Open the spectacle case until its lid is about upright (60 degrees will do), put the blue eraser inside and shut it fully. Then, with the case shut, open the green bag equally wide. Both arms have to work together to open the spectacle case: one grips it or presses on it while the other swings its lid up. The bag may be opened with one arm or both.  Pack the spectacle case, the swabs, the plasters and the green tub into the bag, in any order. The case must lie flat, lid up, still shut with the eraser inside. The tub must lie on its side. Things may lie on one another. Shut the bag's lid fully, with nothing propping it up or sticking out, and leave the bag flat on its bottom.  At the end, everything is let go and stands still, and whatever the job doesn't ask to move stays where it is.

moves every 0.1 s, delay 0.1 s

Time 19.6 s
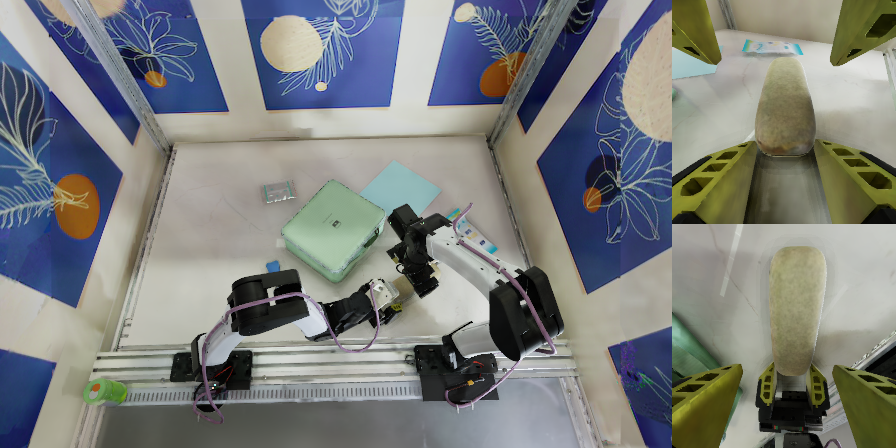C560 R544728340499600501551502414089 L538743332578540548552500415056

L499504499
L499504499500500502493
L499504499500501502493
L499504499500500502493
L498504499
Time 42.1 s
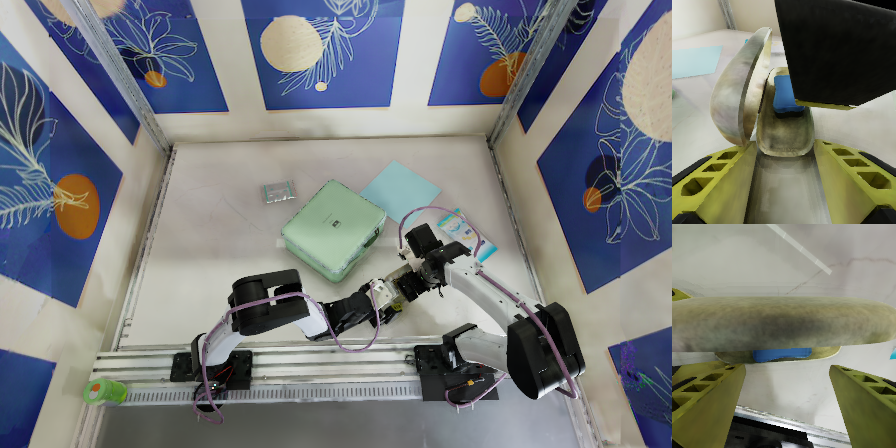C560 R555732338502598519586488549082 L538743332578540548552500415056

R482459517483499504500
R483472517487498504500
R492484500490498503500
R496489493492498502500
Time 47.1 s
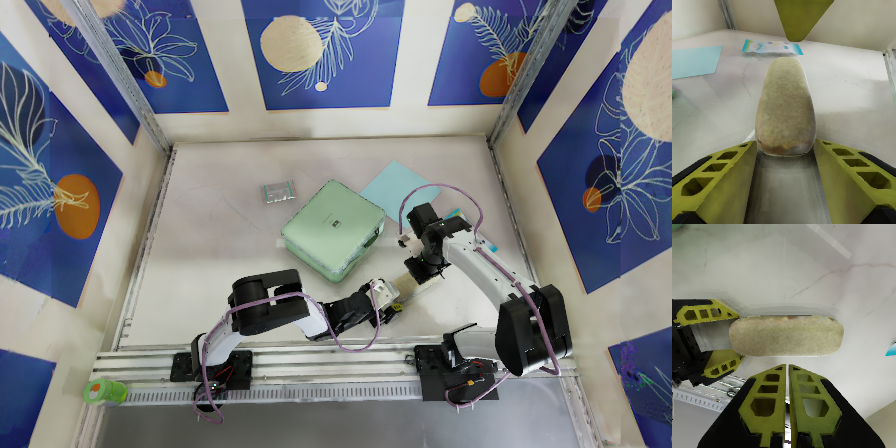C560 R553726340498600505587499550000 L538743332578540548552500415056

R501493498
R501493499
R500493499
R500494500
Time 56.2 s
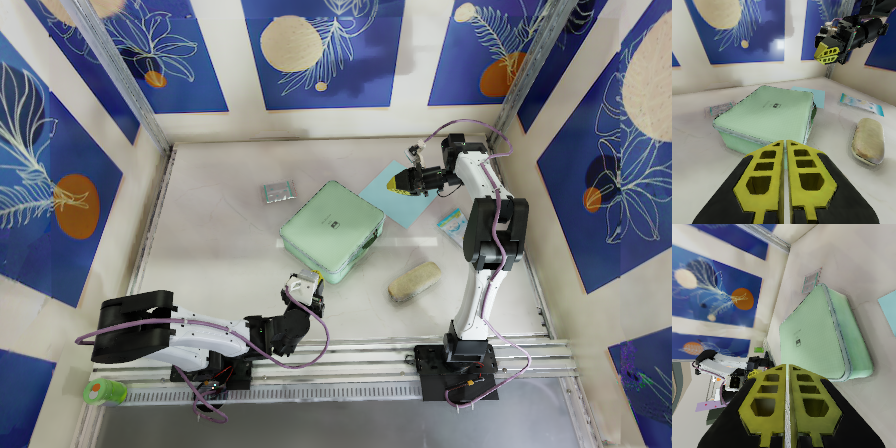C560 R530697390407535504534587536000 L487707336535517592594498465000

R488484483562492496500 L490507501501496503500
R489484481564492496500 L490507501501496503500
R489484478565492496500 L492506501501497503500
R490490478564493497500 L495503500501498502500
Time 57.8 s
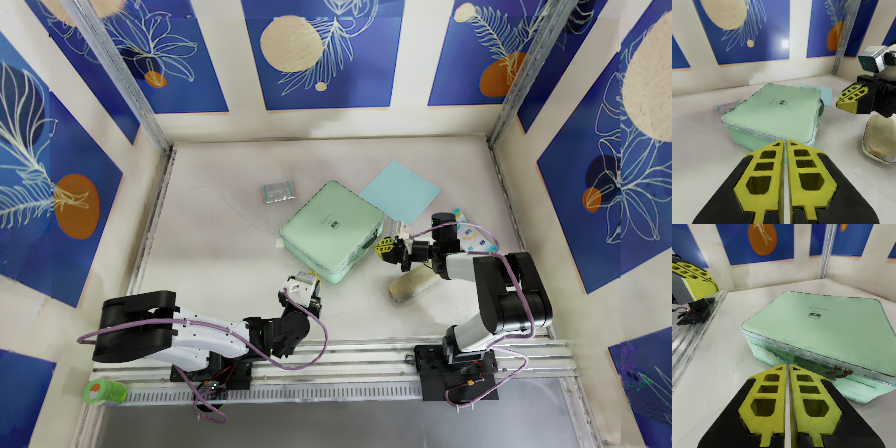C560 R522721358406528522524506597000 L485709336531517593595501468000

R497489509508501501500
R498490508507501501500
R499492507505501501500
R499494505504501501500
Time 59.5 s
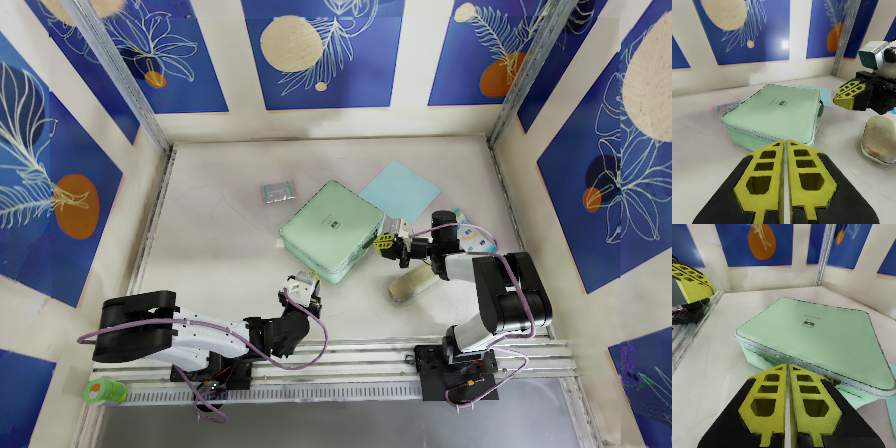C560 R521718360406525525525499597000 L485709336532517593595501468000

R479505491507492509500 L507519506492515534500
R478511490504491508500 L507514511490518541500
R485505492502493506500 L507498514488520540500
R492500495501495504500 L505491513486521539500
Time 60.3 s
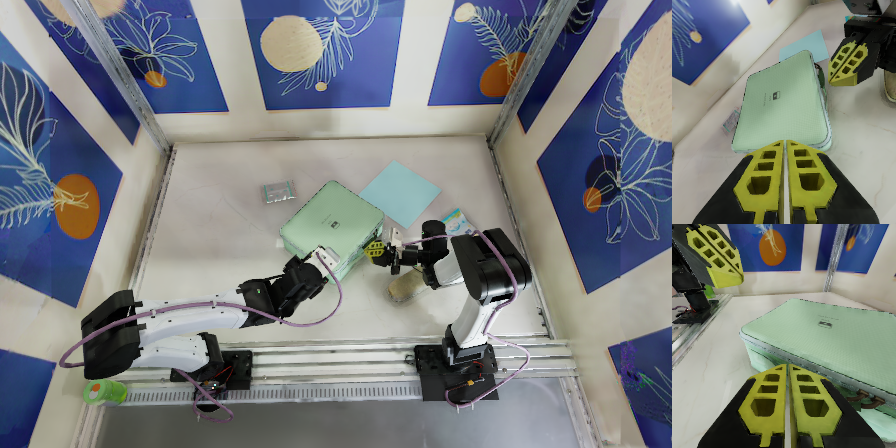C560 R515724358404518519519500598000 L487706347533557575564544437000

R497499496500497501500 L482465497476524527500
R497499496500497501500 L481464494475523525500
R498499496 L479469491473523523500
R498499498 L477470488472522520500
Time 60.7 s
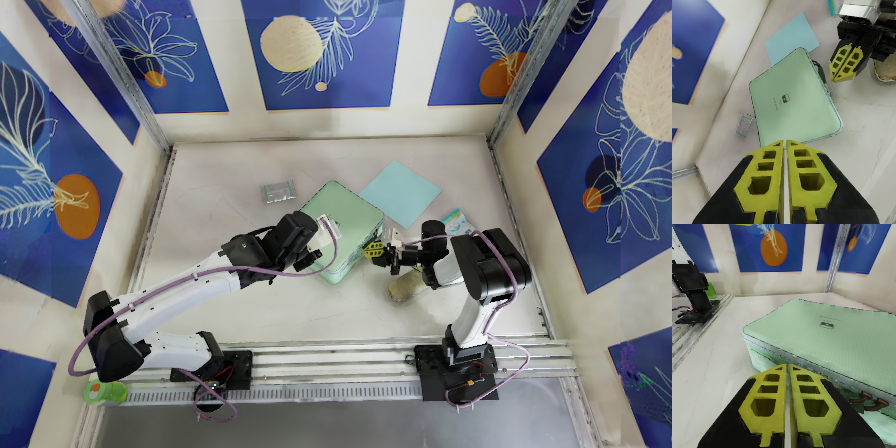C560 R515723357403518518518500598000 L484690352532573561546544423000

R499500499 L477469488473521515500
L478466487474520511500
L484467491478518507500
L489468495481516503500
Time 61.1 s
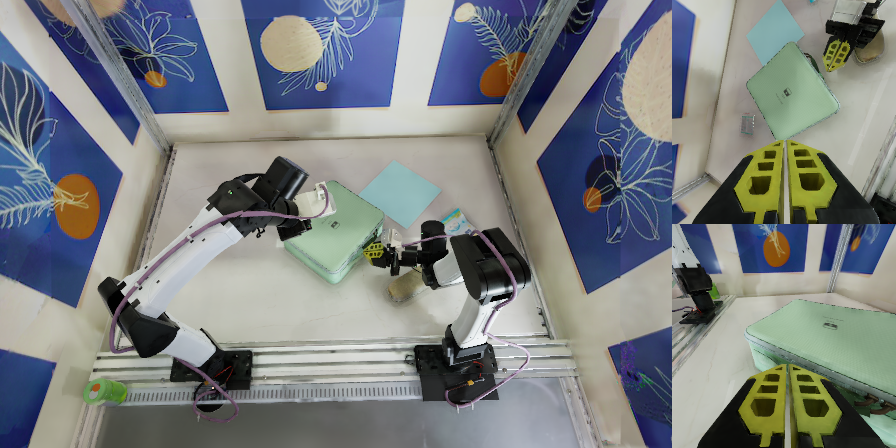C560 R514724356403517517517500599000 L480676358531585542528534410000

L496475503485515500500
L502479511489513497500
L509499519489514495500
L514515525489514494500
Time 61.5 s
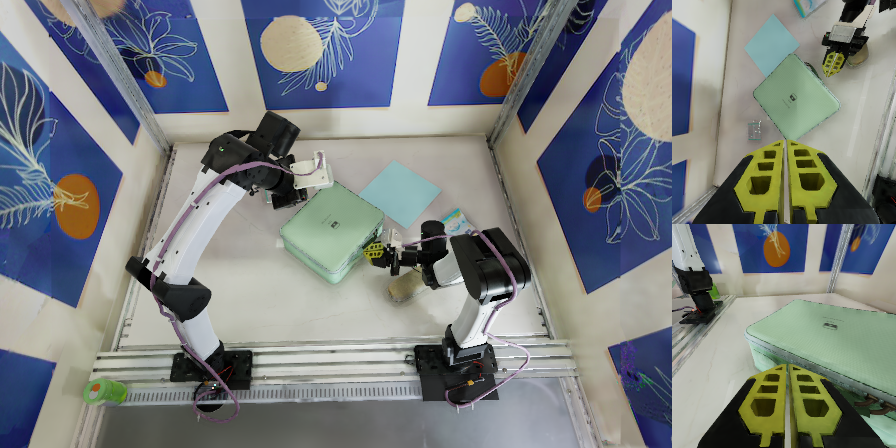C560 R514723356403517517517500599000 L482666369538587532517527405000

L509534525486518492500
L504542525484522488500
L492541526485524480500
L486539530486525473500
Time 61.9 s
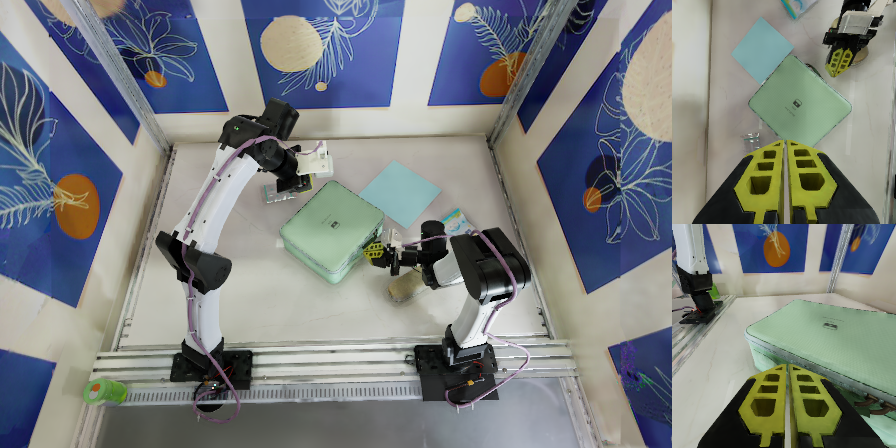C560 R514724356403517517517500599000 L482678380545588516506515401000

L482541531487522466500
L482545532487519462500
L486537524488512462500
L490527516488507462500
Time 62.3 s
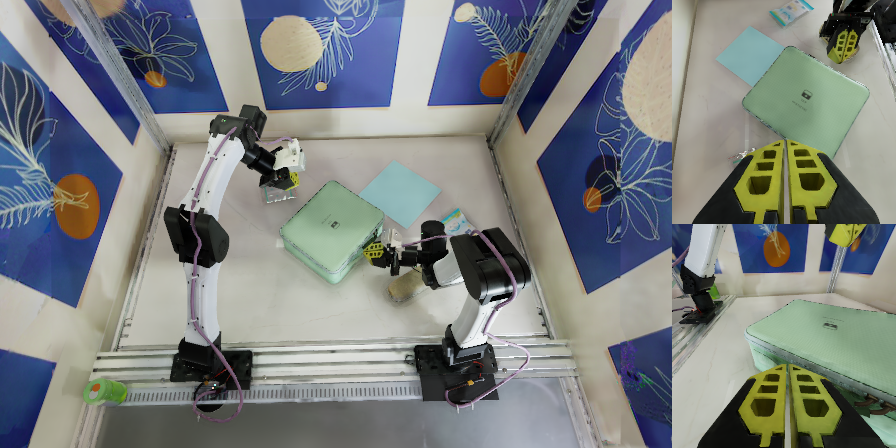C560 R514724356403517517517500599000 L471698394566575496493501400000

L495516505487502464500
L496514497484498466500
L496532494479495470500
L494550496475492473500
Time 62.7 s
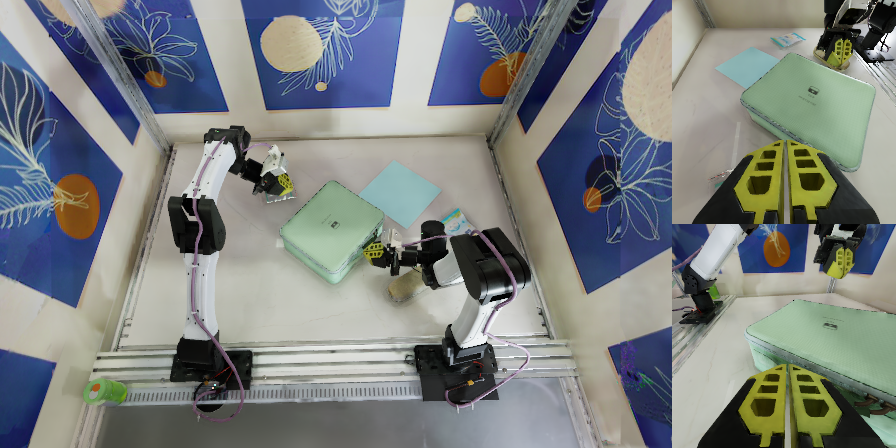C560 R514724356403517517517500599000 L465710398584553488490493401000

L498558500479492478500
L502557502485492483500
L507532497489494488500
L509511494491496491500
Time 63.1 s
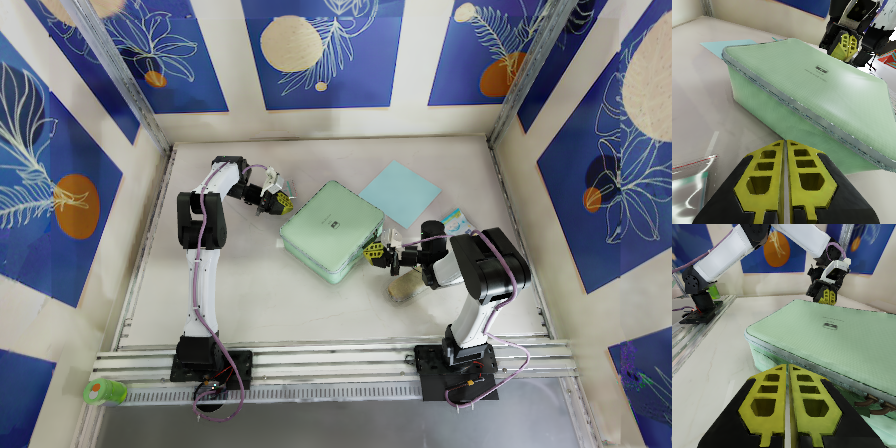C560 R514724356403517517517500599000 L464732397591539484493476403000

L508495496492496492500
L505491496492496493500
L505489496491497493500
L505486497492497493500
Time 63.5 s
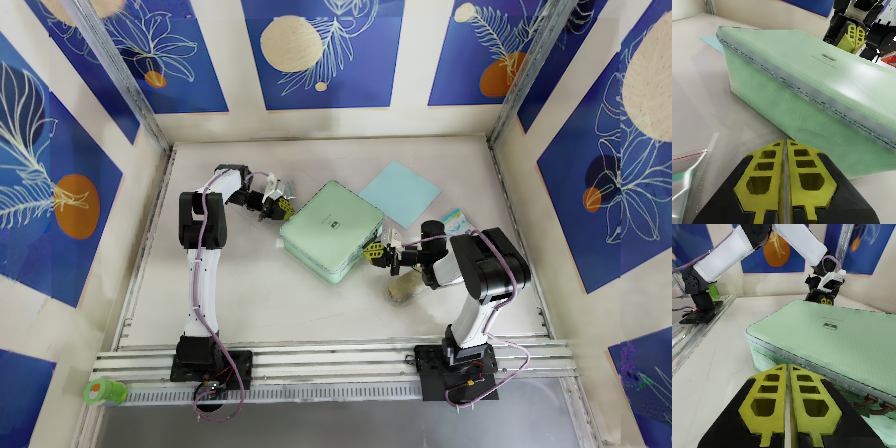C560 R514723356403517517517500599000 L464737396592537485494476403000

L505485497492497494500
L505485497492497494500
L504486497492498495500
L503489496493498496500
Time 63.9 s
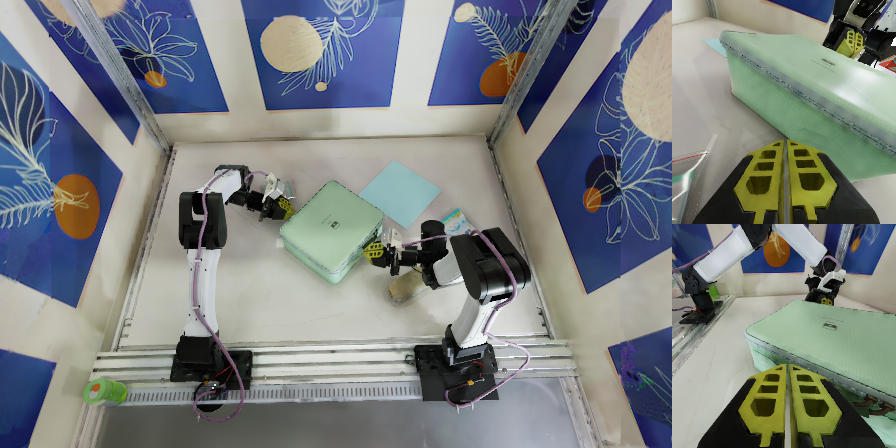C560 R514723356403517517517500599000 L465736396593534486495475403000

L502491496494499497500
L501494498496499499500
L500496498
hold
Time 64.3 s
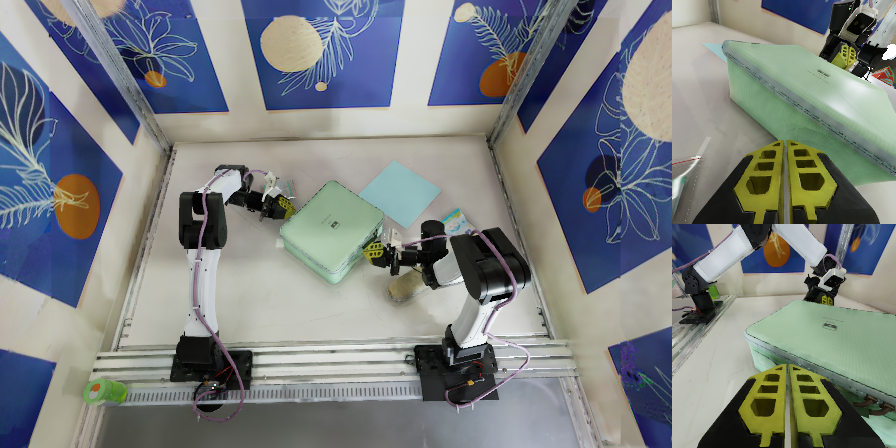C560 R514723356403517517517500599000 L465734396594530486495470405000

hold
hold
hold
R499500503 L504497500502499500500
R497500506 L508495500503498500500
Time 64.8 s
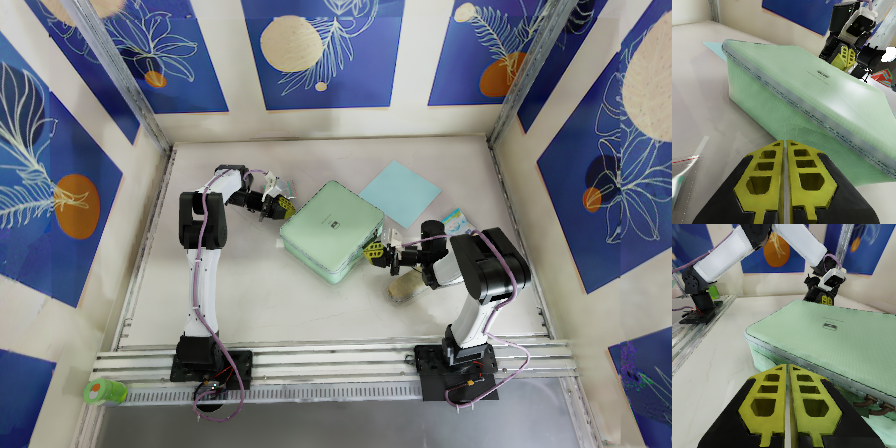C560 R514723356403517517517500599000 L465734395594530485496468405000

R495500508 L511495497503498500500
R495500507 L512492498506499500500
R493501511 L510491499508499499500
R491501515 L508493499508499499500
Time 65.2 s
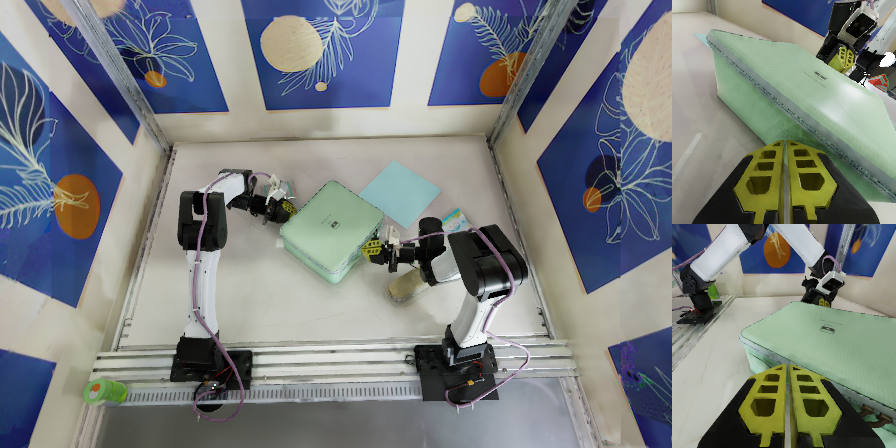C560 R513723359403517516516499599000 L469734392594531485497464407000

R490501516 L507495498507500499500
R491500515 L508495495505501499500
R493499514 L509495494503502499500
R495499513500503499500 L510495493502502499500
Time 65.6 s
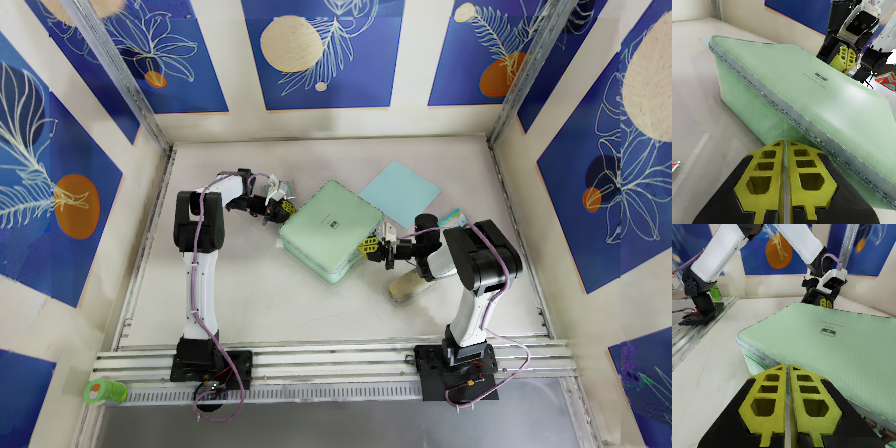C560 R510723360402516512512501599000 L468733392594531489499468405000

R496499513501504499500 L512495492502503499500
R496499513501504499500 L512495492502503499500
R497499512501505499500 L512495491502503499500
R497499512501505498500 L512495491502503499500
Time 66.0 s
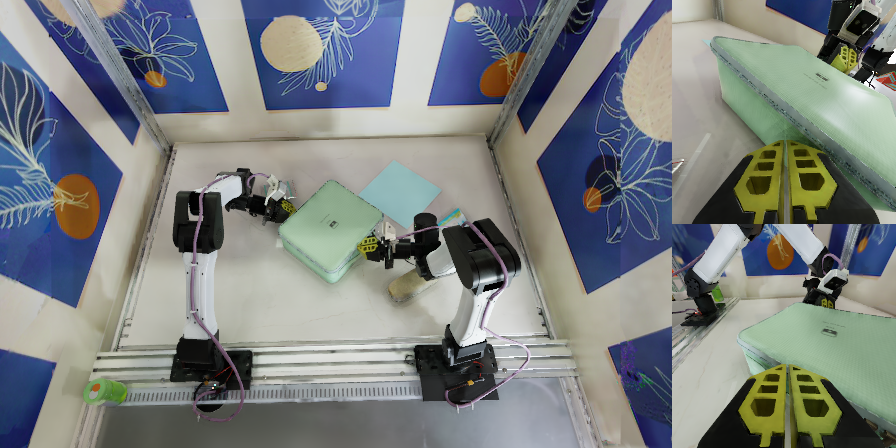C560 R510723360402516511512501599000 L468733393594531489500468405000

R497499512501505498500 L512495491501503499500
R497499512501505498500 L512495491501503499500
R497499512501505498500 L512495491501503499500
R497499512501505498500 L512495491501503499500
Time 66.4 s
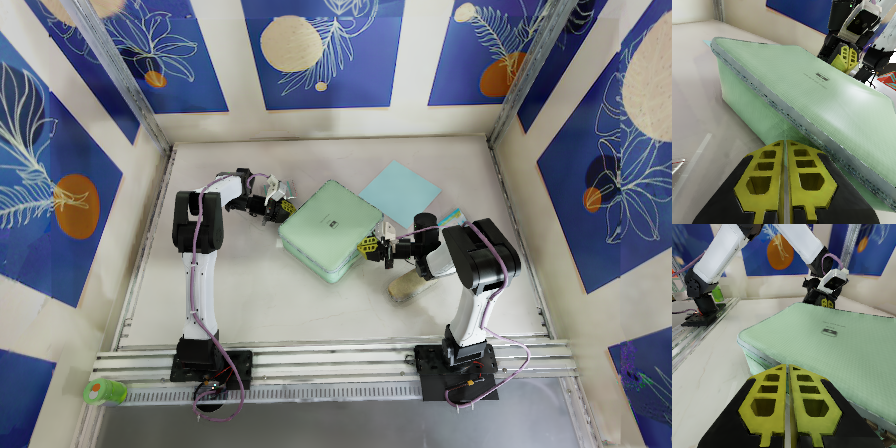C560 R510723360402516511512502599000 L468733393594531490500468405000

R497499512501505498500 L512495491501503499500
R497499512501505498500 L512495491500503499500
R497499512501505498500 L511495491500503499500
R497499512501505498500 L511495491500503499500
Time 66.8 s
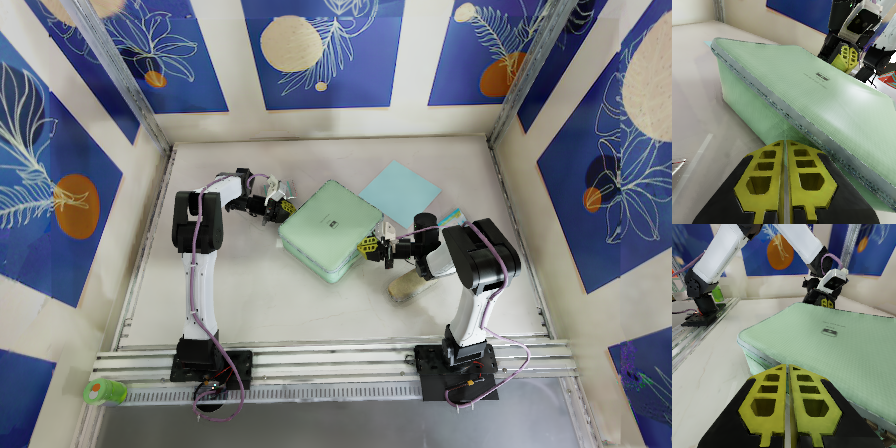C560 R510723360402516511512502599000 L468733393594531490500469405000

R497497512500505498500 L512495491500504499500
R497495511498505497500 L512495491500504499500
R497489511498505497500 L511495491500503499500
R496484511497505497500 L512495491500503499500
R496476511499505497500 L512495491500503499500
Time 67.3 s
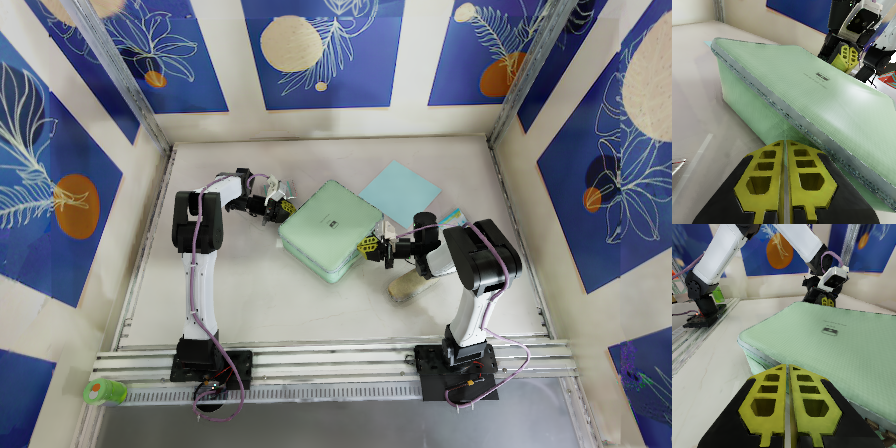C560 R510723360402517511512505599000 L468733393594532490500469405000

R496468512501505498500 L512495491500504499500
R496463514502505498500 L511495492500503499500
R496461514502505498500 L511495493500503499500
R496460514503505499500 L511495491499503499500
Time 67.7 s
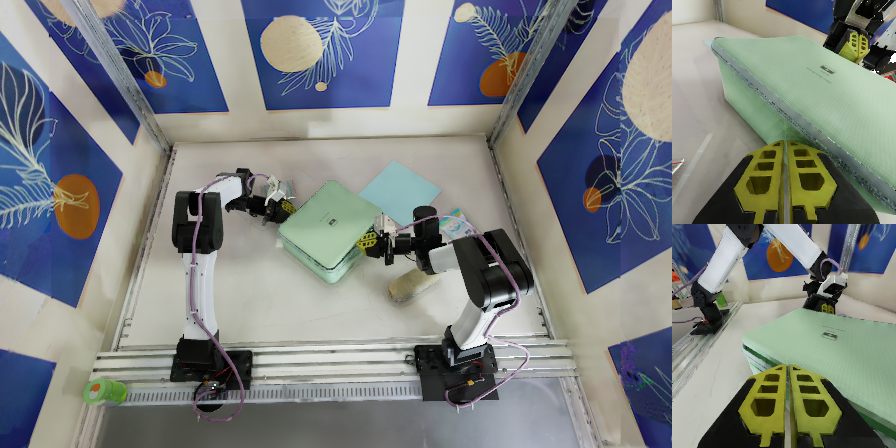C560 R509716360402517510511506599000 L468733392594532490500469405000

R496460513504505499500 L510495490499503499500
R503474500505504499500 L507494491498504499500
R510488489504503499500 L502494493497504499500
R524507478502504498500 L492494502497503499500
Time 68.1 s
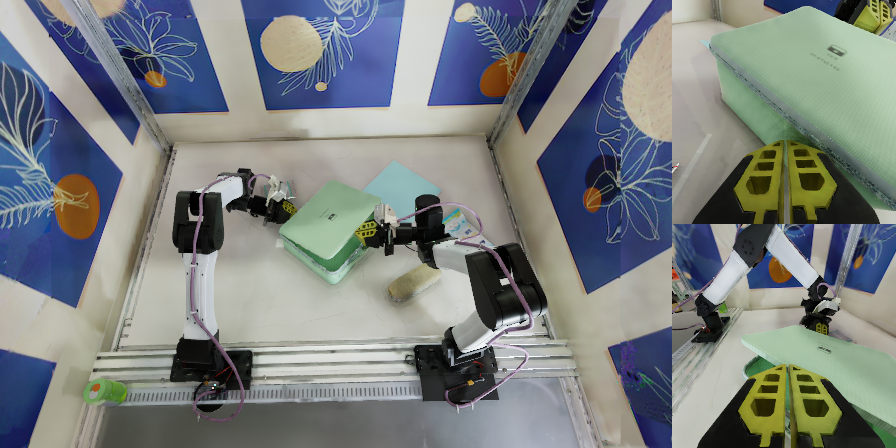C560 R508704361402515511511500599000 L469733391594532488499468405000

R536523471499504497500 L481497514498502498500
R534527482498507495500 L476505518
R523523494498509494500 L475514512496498500500
R513526502498510493500 L473514508495497500500
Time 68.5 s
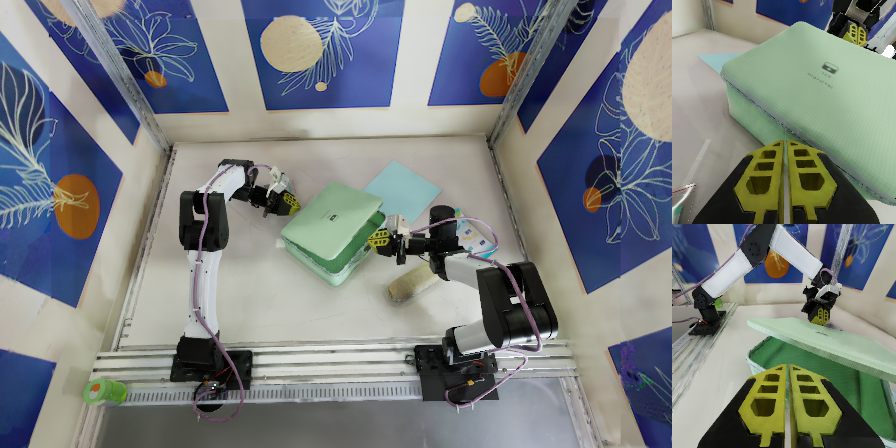C560 R517708357403517518518498598000 L469727395594530484493471405000

R512533507497512491500 L473509511497497500500
R508530505496509493500 L475510516500497501500
R503524502496505495500 L476514515500497501500
R502515499498503497500 L479517510499497501500
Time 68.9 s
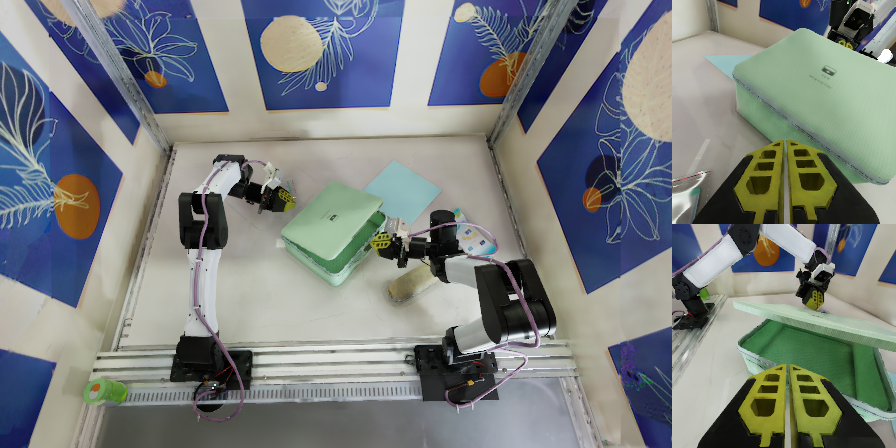C560 R519715359406523524525499597000 L466725397594530484494470405000

R502510498 L482519507498498501500
R502507497 L483520505498498501500
R502508496 L484520505498497501500
R502508495 L484520505498497502500
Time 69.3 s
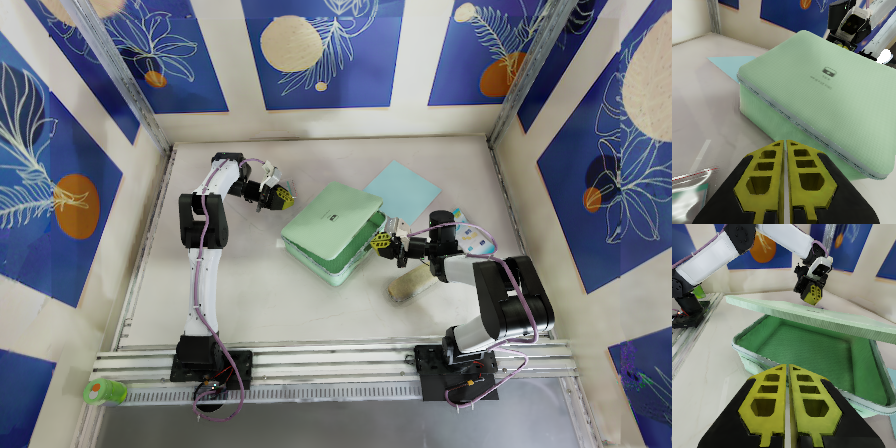C560 R519716360406524525526499597000 L465725398594529484493470405000

R502508495 L484519505498497502500
R501506496 L485519505498498502500
R501503498 L490516503
L496509501
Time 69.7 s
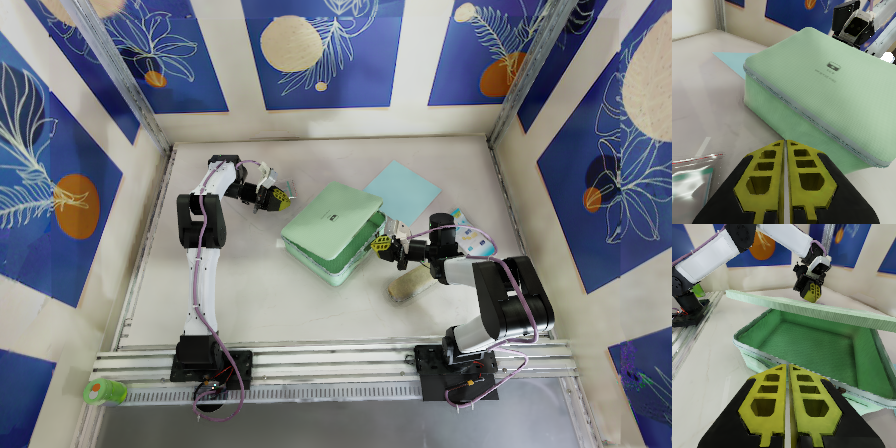C560 R520718359407526526527500596000 L461730399595529487497467406000

hold
L501496500503501501500
L501496500503501501500
L501495500
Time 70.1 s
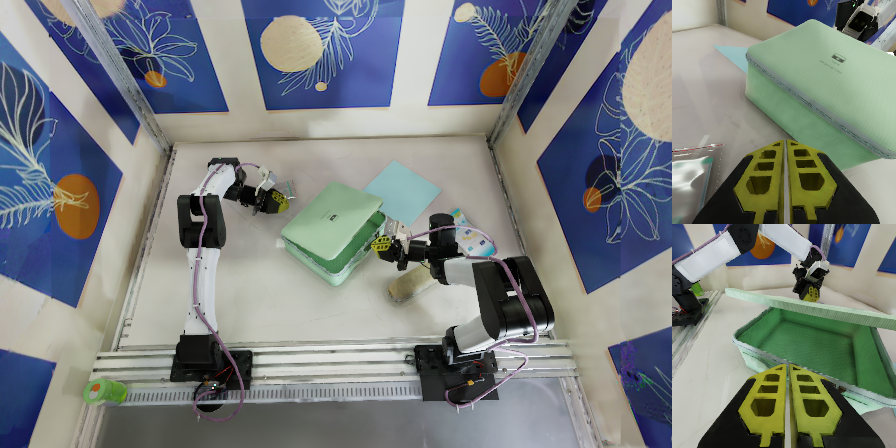C560 R520718359407526526527500596000 L461731399595530486497467406000

L501495501
L501495501
L501494501
L500494502
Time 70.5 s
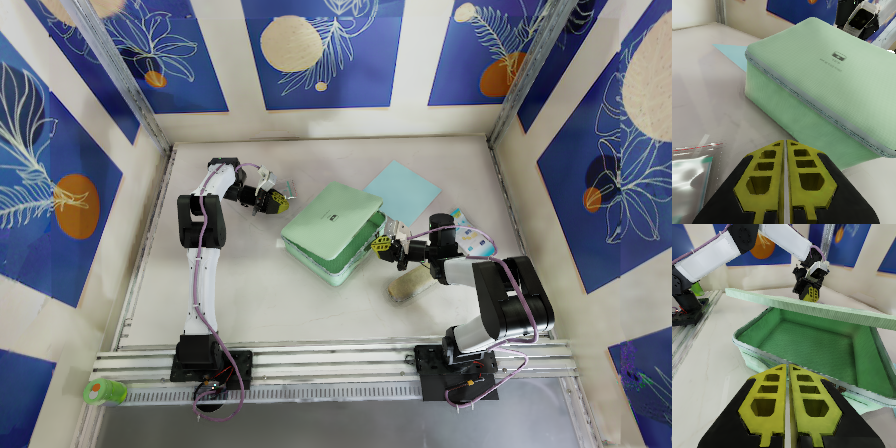C560 R520718359407526526527500596000 L460731399594530486496467406000

L500495502
L500495502
R497497505499502500500 L491492504498497502514
R494495510498504500500 L481490506494494505509
R486490515497505500500 L462481512490488508516
R480485521497505500500 L443474519487482511509
R479476524497504501500 L430464522487477512517
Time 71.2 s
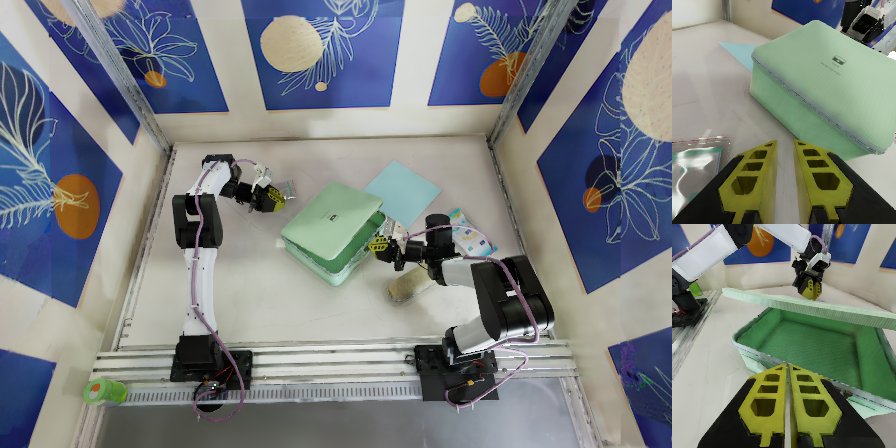C560 R517718359408528526528502596000 L455728401593534490503465407016

R481469525497504501500 L427457522487475513511
R484466522495504500500 L431451514485473513517
R485463518494504499500 L435448509483471513513
R482456521496503500500 L442445498480469512518
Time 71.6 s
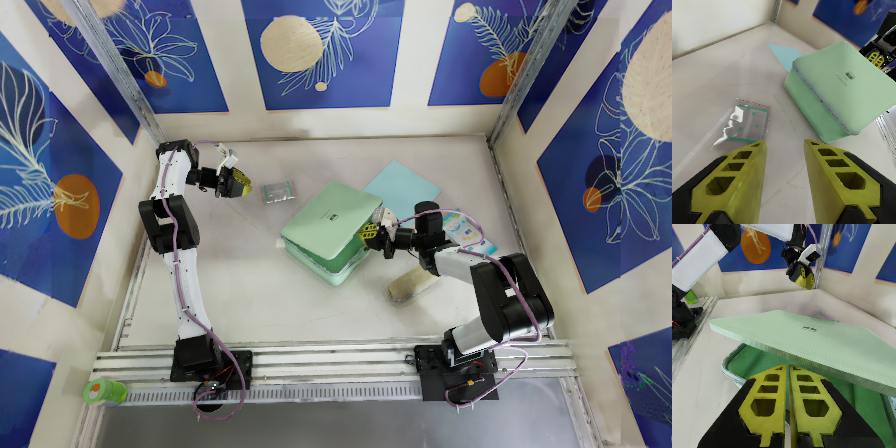C560 R510710365408527527529501596000 L432714408588546512532461413038

R478450526498503500500 L446443494479466512512
R472453531499503501500 L456438486479463512518
R469459534498503501500 L464434481479461511513
R468472536497503500500 L480434477481460511517
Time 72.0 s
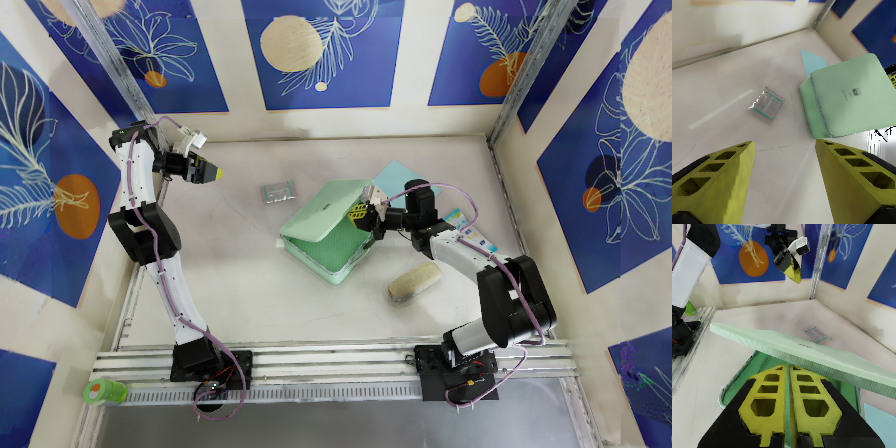C560 R502695372407525528528498596000 L416692406573561530563457435062

R467481536495503500500 L491439476482459510512
R467488536495504499500 L505449483485458509516
R467491536496504500500 L517458490488458509510
R468496536497503500500 L528476508491462509511
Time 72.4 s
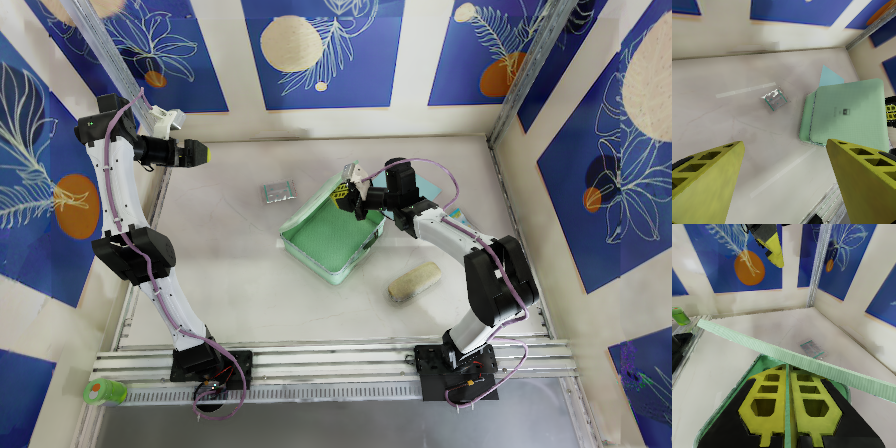C560 R491688381407525527528498596000 L416668397551573546586460467083

R469500535497503500500 L530491526495464509507
R471504533497503500500 L526516549498468510500
R472507531497503500500 L524532563500470510500
R481505522497503500500 L520551570499475510500
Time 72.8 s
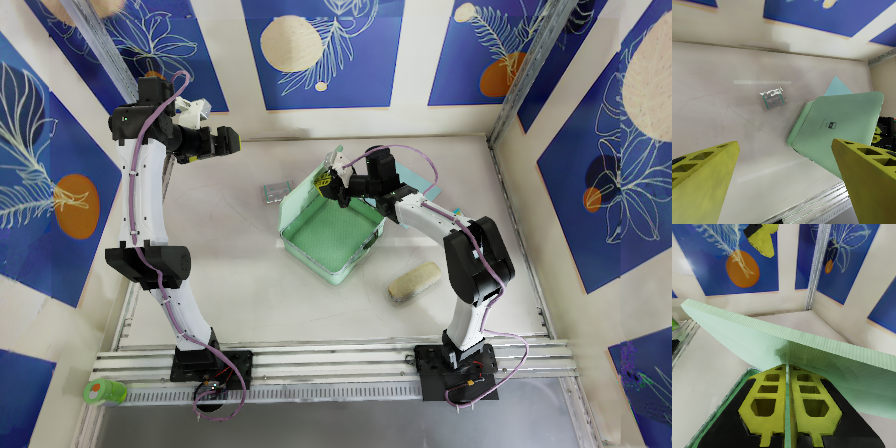C560 R481688390407525527527498596000 L432664398532580550594468492092

R489502515498502500500 L517568573497478510500
R501499504 L514579569496481511500
R508496497 L513579563497483511500
R524499485499502500514 L512578553498486512500
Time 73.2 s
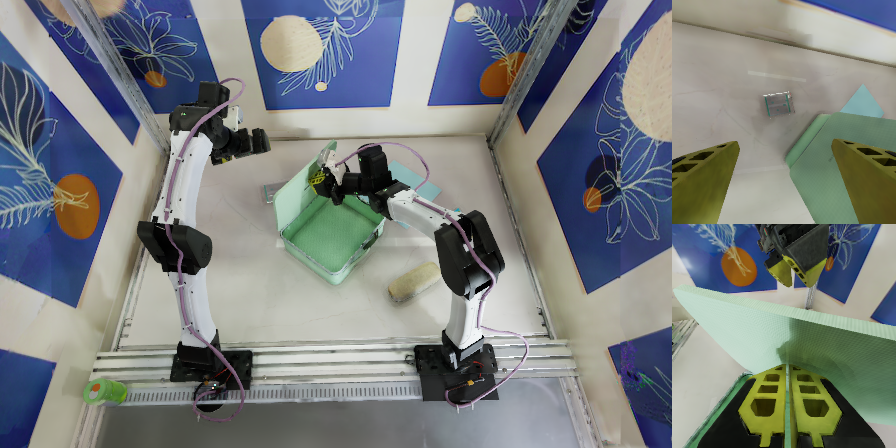C560 R478690392407526527527499596000 L442684412517588545597477508092

R538500474499502499506 L511580546498487512500
R554499477501506497518 L508585537497489512500
R565498489503510494513 L506592531495490512500
R574510499502515489528 L503594523494492510500
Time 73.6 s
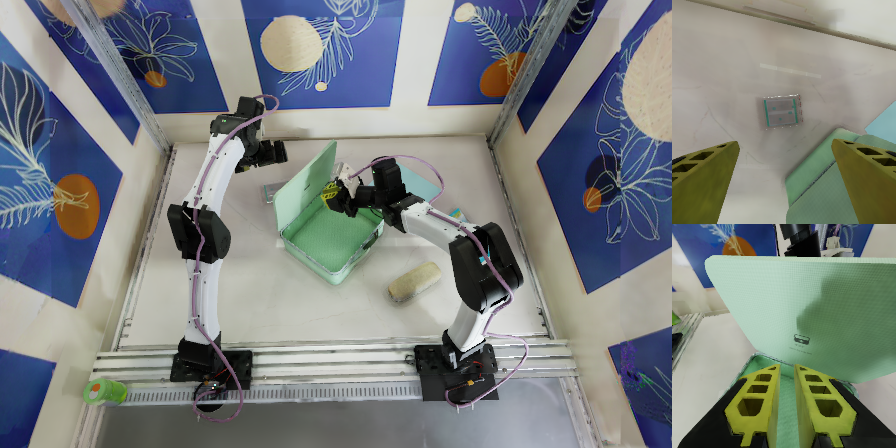C560 R490694384409530530531501595016 L447706420505592539598488515092

R577523503499517485519 L501592518494493509500
R578532504497519481527 L498574512496494507500
R579535504496520480519 L497556512499495505500
R581535500494520478528 L496539510500496504500
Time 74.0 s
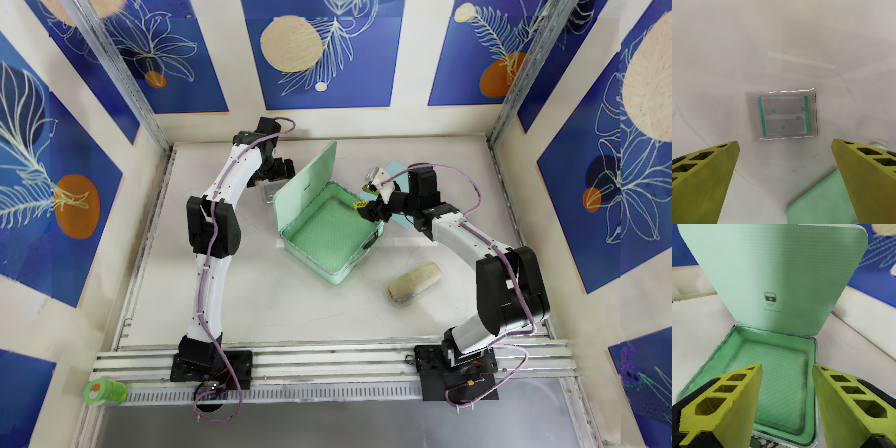C560 R517700386423543547550494586057 L449728421498595530598496519092

R582535497493520477519 L496530509501496504500
R583536493491519476526 L496528508500496504500
R583537489489518476517 L496529507499497504500
R584538485486517475509 L496528507499497504500
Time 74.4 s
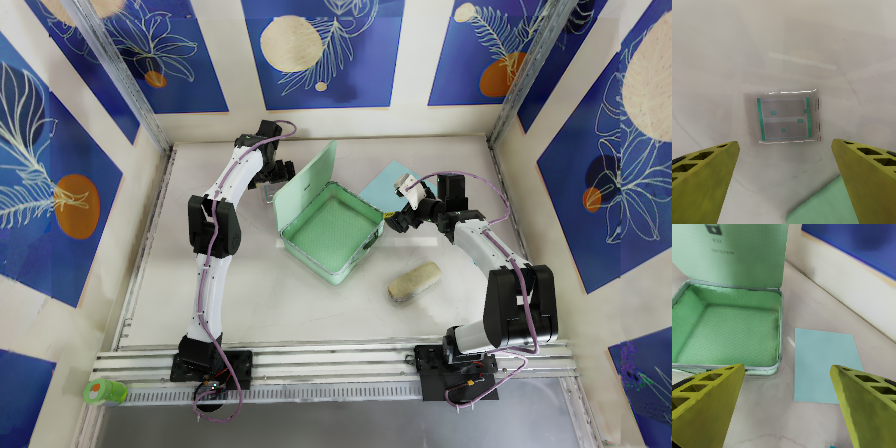C560 R540708386443558558564487576088 L449729422498595531598496519092

R583537482485517475500 L496527507500497504500
R583535479482515475500 L496527507499497504500
R582532478480514476500 L497525506499497503500
R582527482479513478500 L498518503499498502500
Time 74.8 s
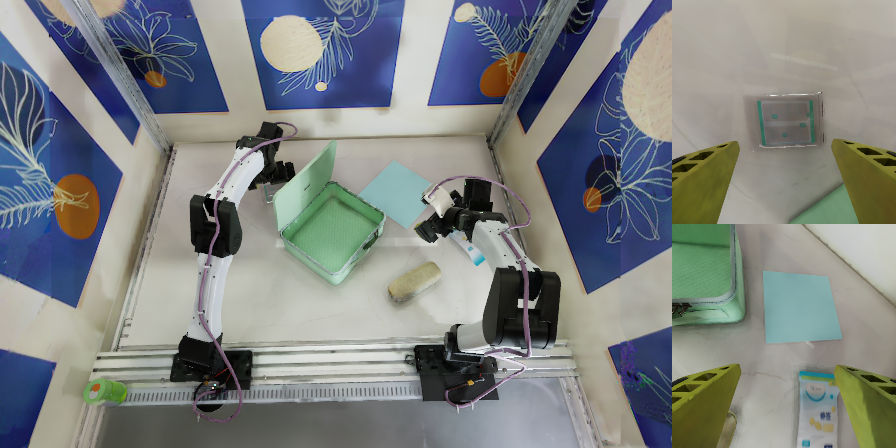C560 R566719383470576557573480565092 L448733423496595530598498520092

R582523488480512480500 L500505503
R568522493484510485500 L501495504
R554524495487508489500 L501494502
R530524495490504494500 L500495500
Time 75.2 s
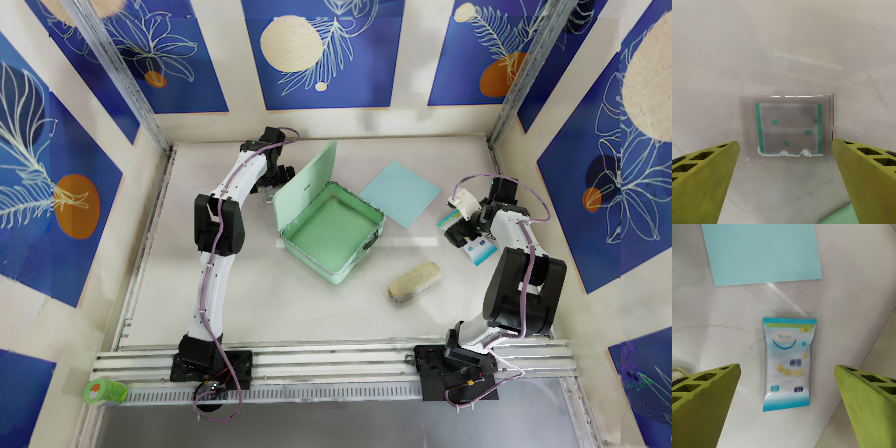C560 R589727380492588547578476558092 L448737424494595529598500521092

R515520496493502498500 L500495500
R508510499496502499500 L500496500
R506505500 L500496500
R507504500 L500496500
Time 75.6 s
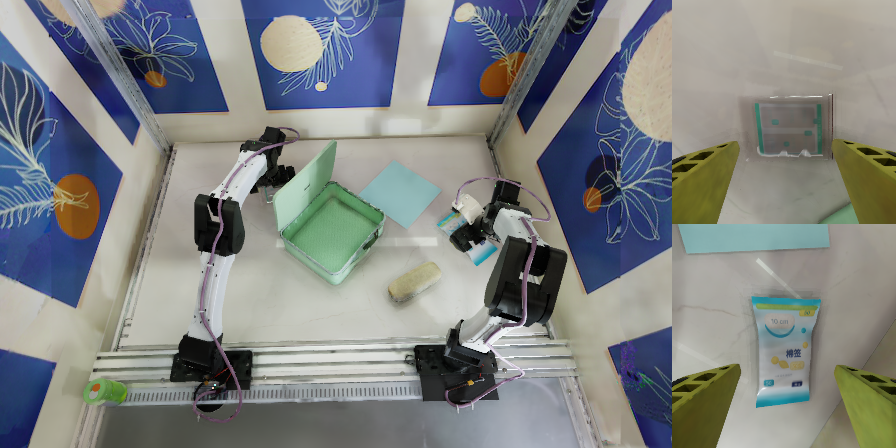C560 R593732379495591541578478559092 L448737424494595530598500522092

R506504500 L500496500
R506504500 L500496500
R506504500 L500496500
R506503501 L500496500
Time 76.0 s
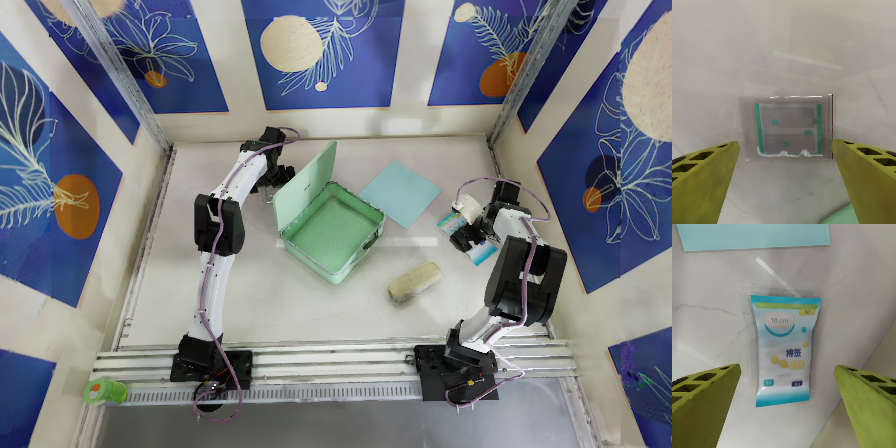C560 R593732379495591541578478559092 L448737424494595530598500522092

R504500501 L500496500
R503498502 L500496500
R502496503 L500496500
R501497503 L500496500
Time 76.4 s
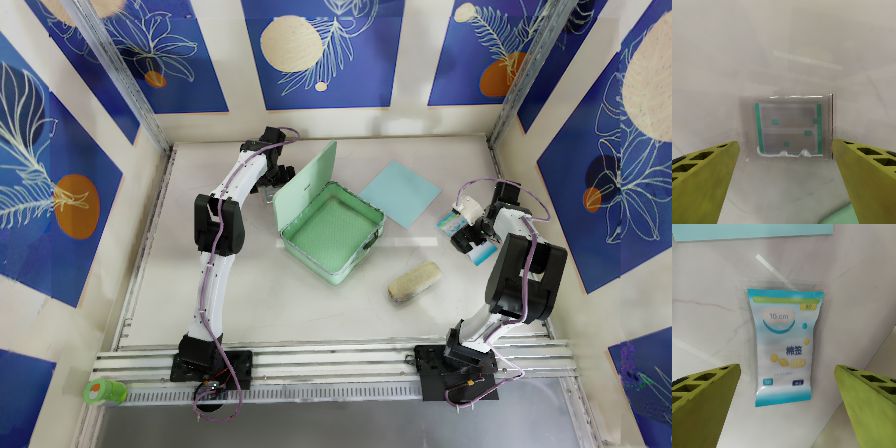C560 R594734378496592539578479558092 L448737424494595530598500522092

R501497502 L500496500
L500496500
L500496500
L500496500
R500508503501500500500 L503502504501500500500
R500515506503501500500 L506508509502501500500
R500523504502500500500 L506516510503501499500
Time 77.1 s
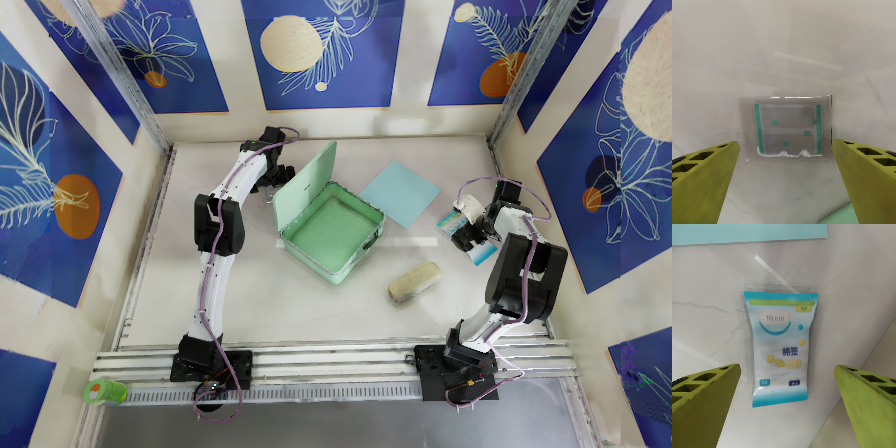C560 R595733379496591540578478558092 L448736424494595530598499521092

R498528499 L505528508
R497525495497500503500 L503540503
R498519494496499504500 L502547499497500501500
R498514495494499509500 L501543496496500501500
